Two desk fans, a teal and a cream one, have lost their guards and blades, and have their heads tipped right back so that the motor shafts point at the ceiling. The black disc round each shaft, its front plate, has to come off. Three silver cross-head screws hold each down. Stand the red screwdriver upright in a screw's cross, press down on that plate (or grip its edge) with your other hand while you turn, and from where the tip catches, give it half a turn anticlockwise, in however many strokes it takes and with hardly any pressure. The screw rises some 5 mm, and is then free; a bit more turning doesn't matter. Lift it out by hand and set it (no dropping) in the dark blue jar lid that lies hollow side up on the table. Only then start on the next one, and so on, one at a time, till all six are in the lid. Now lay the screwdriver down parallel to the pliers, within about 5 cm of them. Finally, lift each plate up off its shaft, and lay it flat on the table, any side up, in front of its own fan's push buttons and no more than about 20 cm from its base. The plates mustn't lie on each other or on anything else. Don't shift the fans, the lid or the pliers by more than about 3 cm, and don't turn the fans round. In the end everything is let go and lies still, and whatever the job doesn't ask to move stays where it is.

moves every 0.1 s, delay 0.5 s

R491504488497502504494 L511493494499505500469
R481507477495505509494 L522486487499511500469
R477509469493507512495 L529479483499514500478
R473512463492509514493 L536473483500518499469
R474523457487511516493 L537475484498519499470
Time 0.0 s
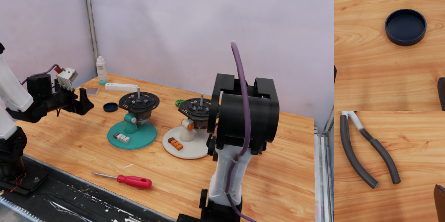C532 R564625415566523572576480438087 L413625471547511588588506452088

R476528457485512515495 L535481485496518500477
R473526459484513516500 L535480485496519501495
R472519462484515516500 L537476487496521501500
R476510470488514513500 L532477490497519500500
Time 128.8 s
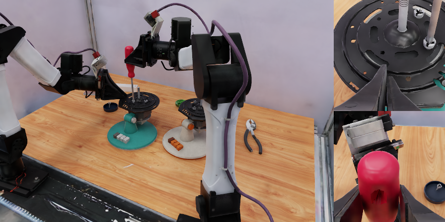C532 R466575454408502538538505592028 L455613462600506506506501400000

R504465496507506500490
R504463496506506499490
R504460495504506499490
R504448495505504499490
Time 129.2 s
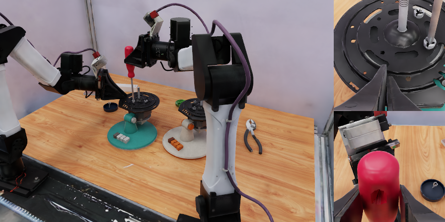C532 R466575454410503544545505589028 L455613462600506506506501400000

R504436493505503500490
R503437491507501500490
R503445490510501501490
R503457490510501501490
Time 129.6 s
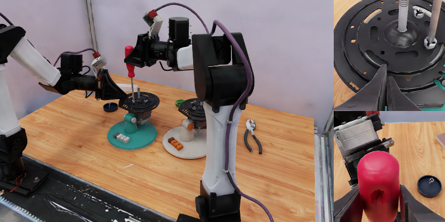C532 R466575455413505549549507587029 L455613462600506506506501400000

R503462491511501501490
R503461492512500501490
R503459492513500501490
R502460493513500501490
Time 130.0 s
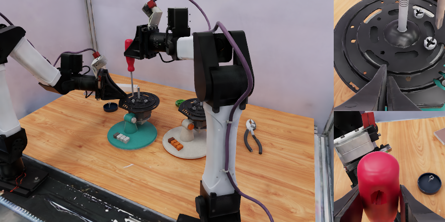C532 R466569456414509550551511585028 L455613462600506506506501400000

R502465495512501501490
R501479498508500500490
R500495501504500500490
R500506505
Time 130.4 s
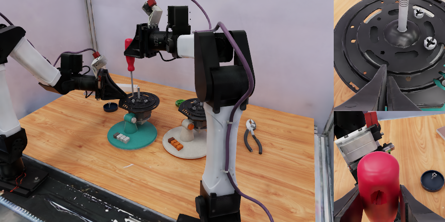C532 R466568455414510550551511585028 L455613462600506506506501400000

R499510505
R499511505
R499511505
R499512504
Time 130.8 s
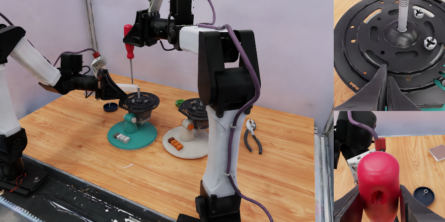C532 R467557452414503550551502586028 L455613462600506506506501400000

R500512504497500499490
R500511503497500499490
R500509501
R500506500
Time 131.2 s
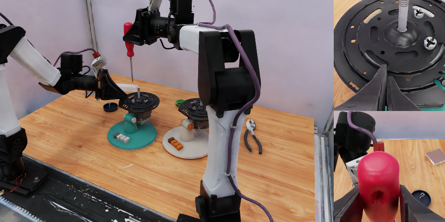C532 R467556453414502551551501586028 L455613462600506506506501400000

R501504499
R501502499
R501502499
hold
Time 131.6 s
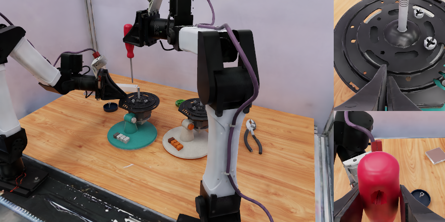C532 R466558454414503550551501586028 L455613462600506506506501400000

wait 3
R507500501499507500490 L500486500498500501500
R513499503499513500490 L500471500497500502500
R515497503500515500490 L500466500497500501500
R520487502503519501490 L500459500
R523477501505522501490 L502451503505500497500
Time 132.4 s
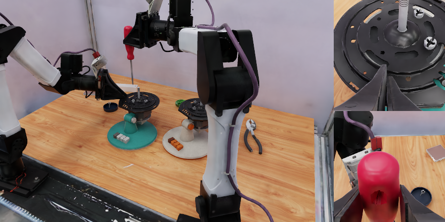C532 R466559454414503550551502586028 L455613462600506506506501400000

R526475502506525501490 L502452505507494500514
R527474504506527502490 L501455505508489503511
R527478504505528502490 L499459503507484506520
R528481505505529502490 L497462505506481508509
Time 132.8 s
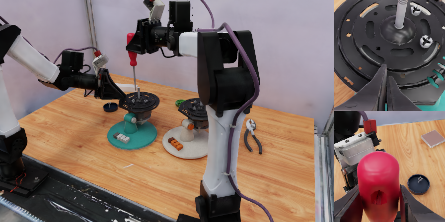C532 R469565455420508559560506580028 L454613460599513506507491401000

R529481506505529502490 L497461507505479509513
R530480506505530502490 L497458508504478509507
R532478506505530502490 L498451507503477509505
R532478505505530502490 L498446505503476509500
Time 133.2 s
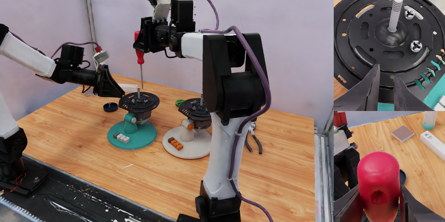C532 R476563455435508576576503565028 L453608458597520512514488402013

R533478503505530503490 L498442503502476508500
R534480503505530503490 L498441502501475508500
R526481500505523503490 L500450503500475508500
R519480499505515503490 L503459503500475507500
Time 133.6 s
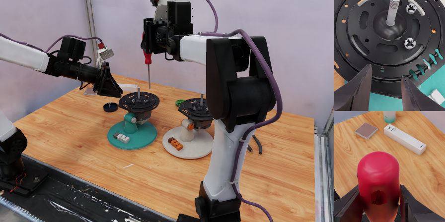C532 R482564457457509590590501544028 L453606455590535527532490406026

R512480497505509504490 L512480505500476506500
R508480496505505504490 L517496508500477506500
R505480495505503504490 L517497512501480502500
R503480495505502504490 L517490515504482498500
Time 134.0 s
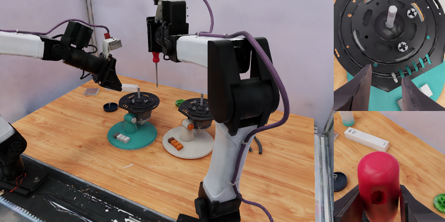C532 R489563459480509598598499520028 L454596452577550540550493413026

R502481495505501504490 L518479518507485493500
R500485496504501503490 L522473518508488490500
R499490499503500502490 L524473516508491489500
R498495501 L524472516507492489500
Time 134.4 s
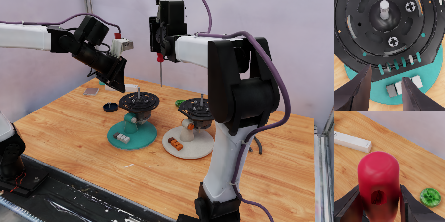C532 R491563459487509599599498514028 L458602448560565547563499422026

R498498502 L524469516508493488500
R499498502 L525467516508493487500
R499499502 L524467515508494487500
R499500502 L524468515508494487500
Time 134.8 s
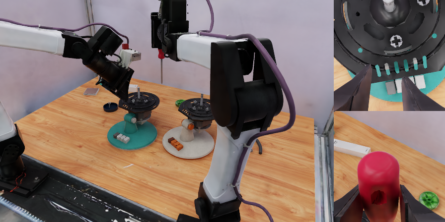C532 R492559457488505599599501512028 L459608448550570552570503429026

R499501502 L524467516508495487500
R499502501 L522465516508496486500
R499502501 L521463516508496485500
R499502501 L521461515508497485500
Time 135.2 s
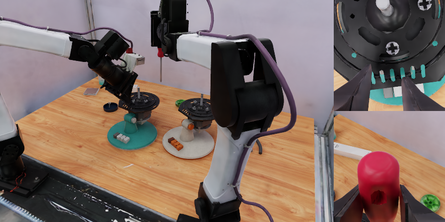C532 R492558457488504599599501512028 L460611448546571553573505432026

R499502501 L521461515508497485500
R499502501 L521461515508497485500
R499502501 L521461515508497485500
R499502501 L519463514508498486500
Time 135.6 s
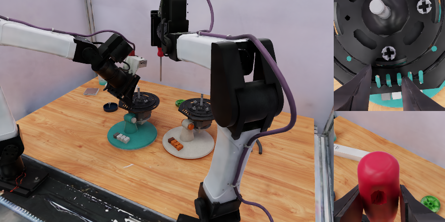C532 R492558457488504599599501512028 L461612448544572554574505433026

R499502501 L514472511507499489500
R499502501 L508481506505499492500
R499502501 L504487504503500495500
L502491502502500497500
